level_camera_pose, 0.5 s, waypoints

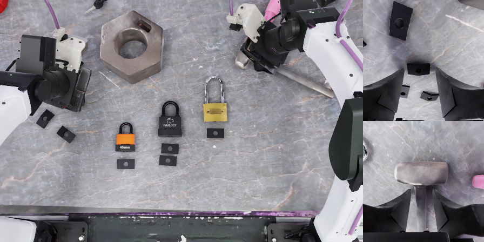R 195 833 284, -40 91 12, 45 8 89, 42. L -270 833 190, 10 95 30, 94 0 -34, 59. Camera 851, 0 99 15, 100 0 0
R549708321460591512545508589042 L433708298510595530594500466059

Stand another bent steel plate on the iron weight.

R549708321460591512544508589042 L433708298511595531594500466060
